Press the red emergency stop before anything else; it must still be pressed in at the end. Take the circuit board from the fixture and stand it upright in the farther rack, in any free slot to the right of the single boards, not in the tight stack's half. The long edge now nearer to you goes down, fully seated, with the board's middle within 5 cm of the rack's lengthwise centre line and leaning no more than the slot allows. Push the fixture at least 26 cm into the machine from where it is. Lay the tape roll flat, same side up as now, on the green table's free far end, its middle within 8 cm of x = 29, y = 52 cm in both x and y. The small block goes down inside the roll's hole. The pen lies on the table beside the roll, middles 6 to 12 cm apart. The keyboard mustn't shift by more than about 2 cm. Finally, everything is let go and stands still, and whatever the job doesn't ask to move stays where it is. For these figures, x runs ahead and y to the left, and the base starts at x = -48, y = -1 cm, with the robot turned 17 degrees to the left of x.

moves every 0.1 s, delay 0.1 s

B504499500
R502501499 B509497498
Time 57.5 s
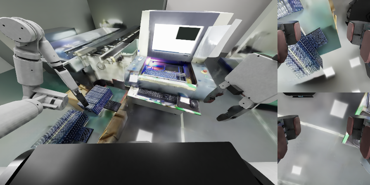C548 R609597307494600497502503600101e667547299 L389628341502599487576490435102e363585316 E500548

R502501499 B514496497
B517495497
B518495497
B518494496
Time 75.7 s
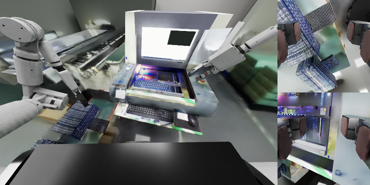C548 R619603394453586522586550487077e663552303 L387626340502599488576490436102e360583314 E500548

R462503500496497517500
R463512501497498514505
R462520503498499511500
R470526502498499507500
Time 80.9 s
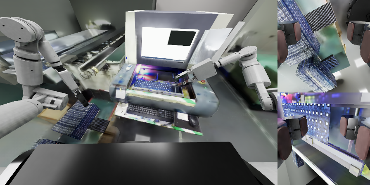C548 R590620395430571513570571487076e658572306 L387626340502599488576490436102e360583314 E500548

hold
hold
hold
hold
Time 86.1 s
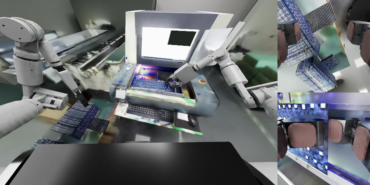C548 R570639400445583512581556484000e647576312 L387626340502599488576490436102e360583314 E500548

hold
hold
hold
hold
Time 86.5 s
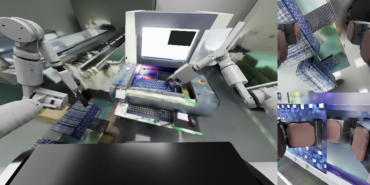C548 R570639400445583512581556484000e647576312 L387626340502599488576490436102e360583314 E500548

hold
hold
hold
hold
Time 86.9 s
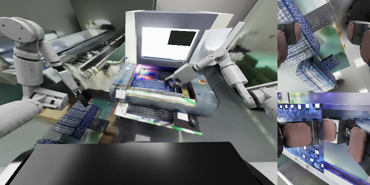C548 R570639400445583512581556484000e647576312 L387626340502599488576490436102e360583314 E500548

hold
hold
hold
hold
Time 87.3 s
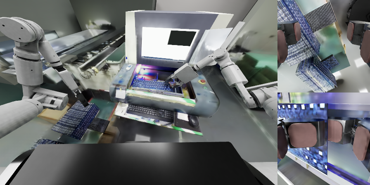C548 R570639400445583511581556484000e647576312 L387626340502599488576490436102e360583314 E500548

hold
hold
hold
hold
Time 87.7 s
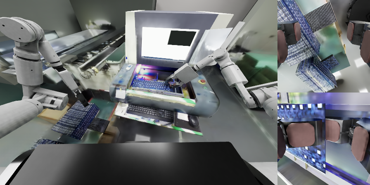C548 R570639400445583511581556484000e647576312 L387626340502599488576490436102e360583314 E500548

hold
hold
hold
hold
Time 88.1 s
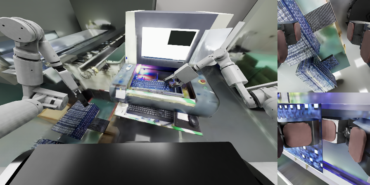C548 R570640400445583511581556484000e647576312 L387626340502599488576490436102e360583314 E500548

hold
hold
hold
hold
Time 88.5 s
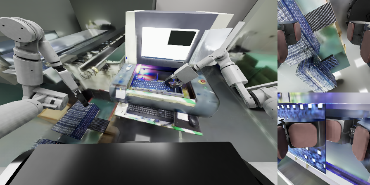C548 R570639399445583511581556484000e647576312 L387626340502599488576490436102e360583314 E500548

hold
hold
hold
hold
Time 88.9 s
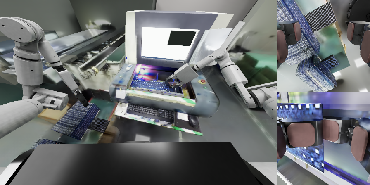C548 R570640399445583511581556484000e647576312 L387626340502599488576490436102e360583314 E500548

hold
hold
hold
hold
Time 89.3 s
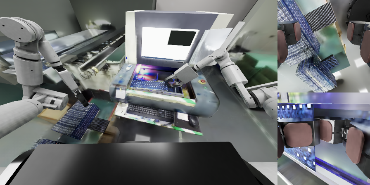C548 R570640399445583511581556484000e647576312 L387626340502599488576490436102e361583314 E500548

hold
hold
hold
hold
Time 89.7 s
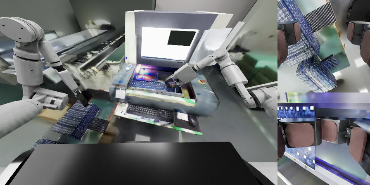C548 R571640399445583511581556484000e647576312 L387626340502599488576490436102e360583314 E500548

hold
hold
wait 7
R507491499
R514483497
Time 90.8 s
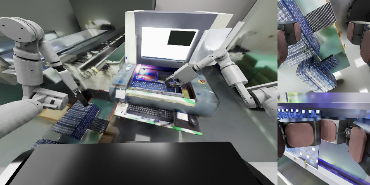C548 R571639399445583511581556484000e647575312 L387626340502599488576490436102e360583314 E500548

R515480498499500501540
R514480498499500502540
R505482498497500507529
R497484498495500511509
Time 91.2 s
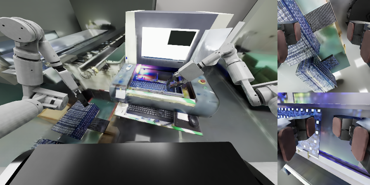C548 R577631398442581510580558484047e648571313 L387626340502599488576490436102e361583314 E500548

R494484499494500513500
R492485498494499513505
R494490500497500508505
R498497501
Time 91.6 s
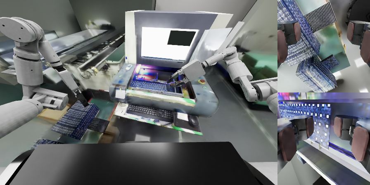C548 R575626397429571503569570479053e644568316 L387626340502599488576490436102e360583314 E500548

hold
hold
hold
R500500500500500500505
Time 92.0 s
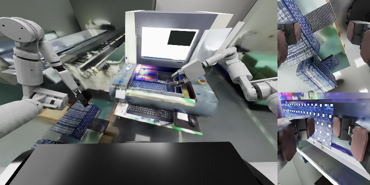C548 R574625397428570503568570479049e644567316 L387626340502599488576490436102e360583314 E500548

R500500500500500500505
hold
hold
hold
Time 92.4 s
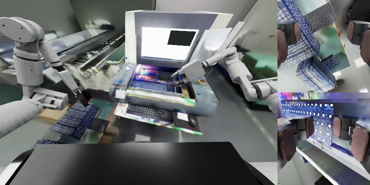C548 R574625397428570503568570479049e644567316 L387626340502599488576490436102e360583314 E500548

R500500500500500500505
hold
hold
hold
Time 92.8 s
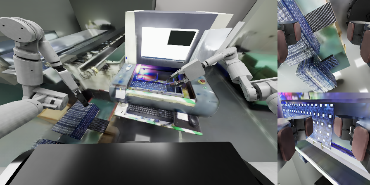C548 R574625397428570503568570479052e644567316 L387626340502599488576490436102e360583314 E500548

hold
hold
R500499500500500500505
hold
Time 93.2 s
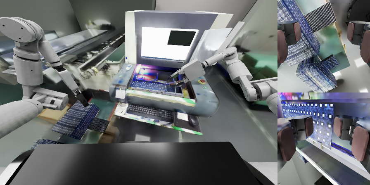C548 R574625397428570503568570479053e644567316 L387626340502599488576490436102e360583314 E500548

hold
hold
hold
R500500500500500500505
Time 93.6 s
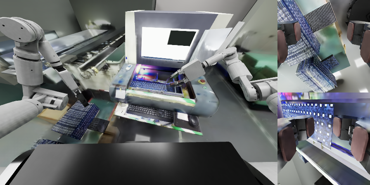C548 R574625397428570503568570479050e644567316 L387626340502599488576490436102e360583314 E500548

hold
hold
hold
hold
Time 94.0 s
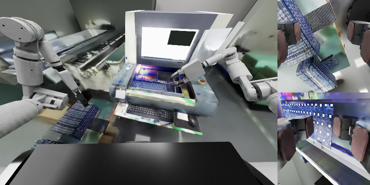C548 R574625397428570503568570479049e644567316 L387626340502599488576490436102e360583314 E500548

R500500500500500500505
R500500500500500500505
hold
hold
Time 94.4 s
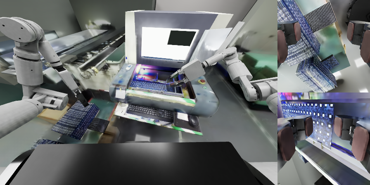C548 R574625397428570503568570479052e644567316 L387626340502599488576490436102e360583314 E500548

hold
hold
R500500500500500500505
hold
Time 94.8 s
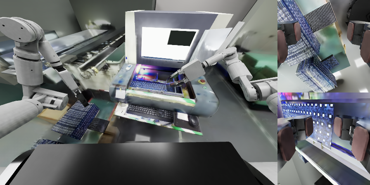C548 R574625397428570503568570479053e644567316 L387626340502599488576490436102e360583314 E500548

hold
hold
hold
R500500500500500500505
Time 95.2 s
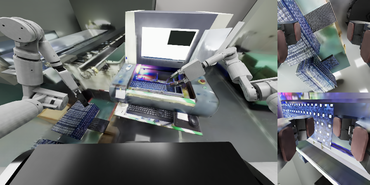C548 R574625397428570503568570479049e644567316 L387626340502599488576490436102e360583314 E500548

R500500500500500500505
hold
hold
hold
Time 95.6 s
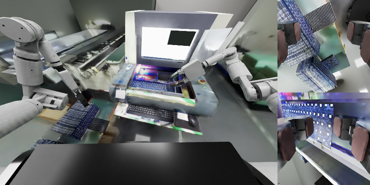C548 R574625397428570503568570479050e644567316 L387626340502599488576490436102e360583314 E500548

hold
R500500500500500500505
hold
hold
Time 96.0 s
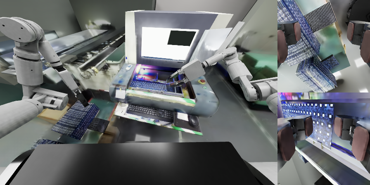C548 R574625397428570503568570479053e644567316 L387626340502599488576490436102e360583314 E500548

hold
hold
R500500500500500500505
R500500500500500500505
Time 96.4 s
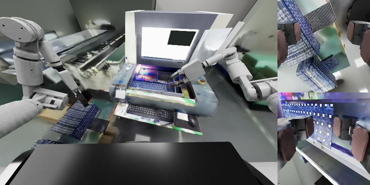C548 R574625397428570503568570479052e644567316 L387626340502599488576490436102e360583314 E500548

hold
hold
hold
hold
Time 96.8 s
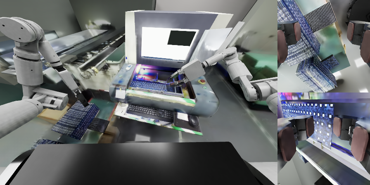C548 R574625397428570503568570479049e644567316 L387626340502599488576490436102e360583314 E500548

R500500500500500500505
hold
hold
hold
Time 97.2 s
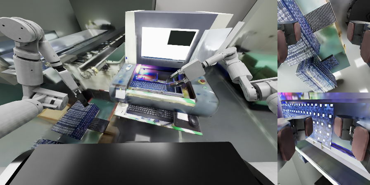C548 R574625397428570503568570479052e644567316 L387626340502599488576490436102e360583314 E500548

hold
hold
R500500500500500500505
hold
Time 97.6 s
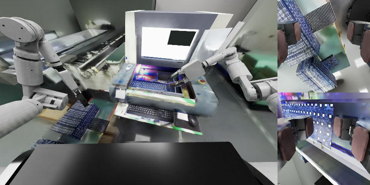C548 R574625397428570503568570479052e644567316 L387626340502599488576490436102e360583314 E500548

hold
hold
hold
hold
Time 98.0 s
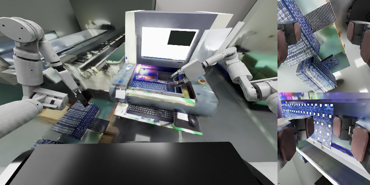C548 R574625397428570503568570479049e644567316 L387626340502599488576490436102e360583314 E500548

R500500500500500500505
hold
hold
hold
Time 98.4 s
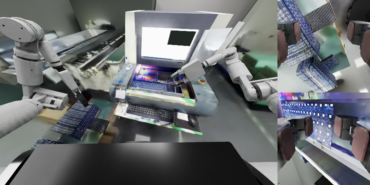C548 R574625397428570503568570479052e644567316 L387626340502599488576490436102e360583314 E500548

hold
hold
R500500500500500500505
hold
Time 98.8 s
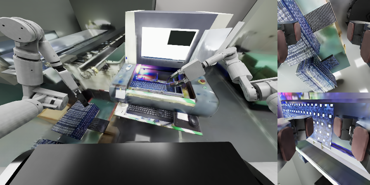C548 R574625397428570503568570479052e644567316 L387626340502599488576490436102e360583314 E500548

hold
hold
hold
hold
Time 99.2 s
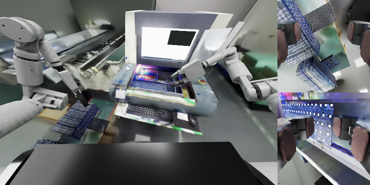C548 R574625397428570503568570479048e644567316 L387626340502599488576490436102e360583314 E500548

R500500500499500500505
hold
hold
hold
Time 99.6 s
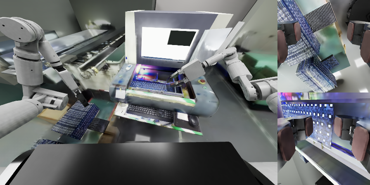C548 R574625397428570502568570478052e643567317 L387626340502599488576490436102e360583314 E500548

hold
hold
R500500500500500500505
hold
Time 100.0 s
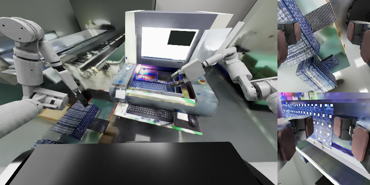C548 R574625397428570502568570478052e643567317 L387626340502599488576490436102e360583314 E500548

hold
hold
hold
hold
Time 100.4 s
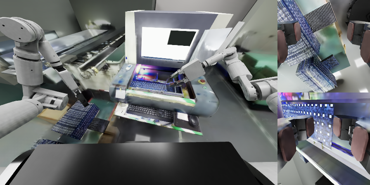C548 R574625397428570502568570478048e643567317 L387626340502599488576490436102e360583314 E500548

R500500500500500500505
hold
hold
hold
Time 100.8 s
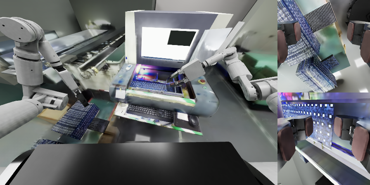C548 R574625397428570502568570478051e643567317 L387626340502599488576490436102e360583314 E500548

hold
hold
R500500500500500499505
hold
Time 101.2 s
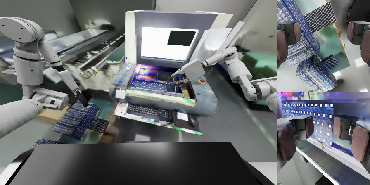C548 R574625397428570502568570478052e643567317 L387626340502599488576490436102e360583314 E500548

hold
hold
hold
R500500500500500500505
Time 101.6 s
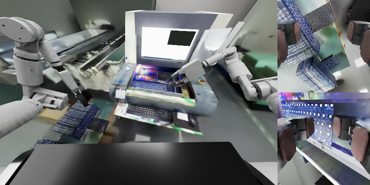C548 R574625397429570502568570478048e643567317 L387626340502599488576490436102e360583314 E500548

R500500500500500500506
hold
hold
hold
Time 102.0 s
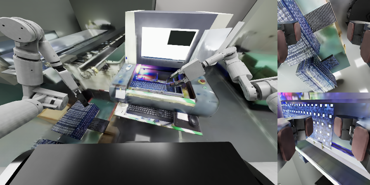C548 R574625397429570502568570478051e643567317 L387626340502599488576490436102e360583314 E500548

hold
R500500500500500500505
hold
hold
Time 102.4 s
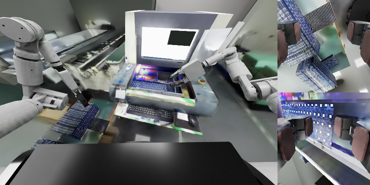C548 R574625397429570502568570478053e643567317 L387626340502599488576490436102e360583314 E500548

hold
hold
R496509498
R493519497500500500505
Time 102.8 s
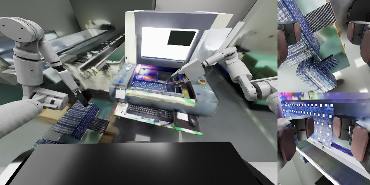C548 R574625397429570502568570479050e643567317 L387626340502599488576490436102e360583314 E500548

R492522497
R491521498
R488516499
R485512500
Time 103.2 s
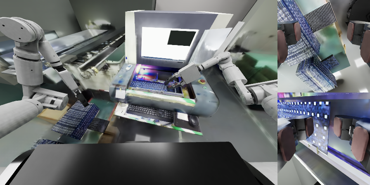C548 R570633396429570502568570479050e644574315 L387626340502599488576490436102e360583314 E500548

R485508501
R485505501500500501505
R487503501
R489502501
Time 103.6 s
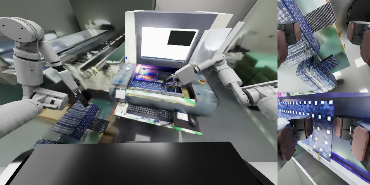C548 R564637396428570502568570478053e642577315 L387626340502599488576490436102e360583314 E500548

R493500501500500500482
R497500500500500500483
R499500500500500500492
R499500500500500500493
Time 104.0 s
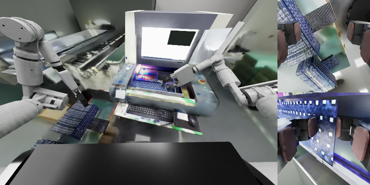C548 R561636397428569502567571478026e641578315 L387626340502599488576490436102e360583314 E500548

R498501500500500498487
R497502500500499497478
R494505501499498494500
R490506502498499491500
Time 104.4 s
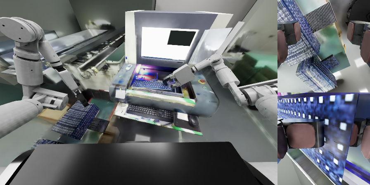C548 R560638397431572502570568478000e640577316 L387626340502599488576490436102e360583314 E500548

R488504501499499491500
R491504500499499493500
R494502500499499496500
R496500501
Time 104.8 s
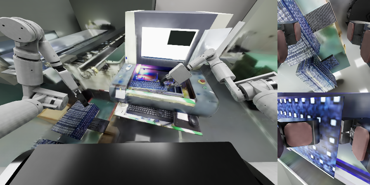C548 R557641397440580499578558478000e634572320 L387626340502599488576490436102e361583314 E500548

R498500501
R499500500500500499500
R499493500501500502500
R499487501501501506500
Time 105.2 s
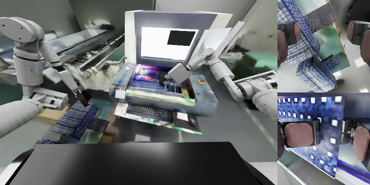C548 R557641397441581498579558478000e633571320 L387626340502599488576490436102e360583314 E500548

R501483501501501508500
R502480501502502510500
R503479501502502510500
R504480500502501510500
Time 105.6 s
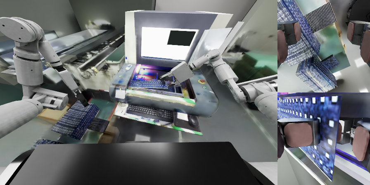C548 R556632397431572501570568478000e638574318 L387626340502599488576490436102e360583314 E500548

R502482501502501509500
R502484502501502508500
R501489501501501505500
R501494500501501503500
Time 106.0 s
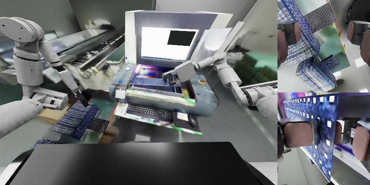C548 R556625398422563505560577479000e642577315 L387626340502599488576490436102e360583314 E500548

R501497500
hold
hold
hold
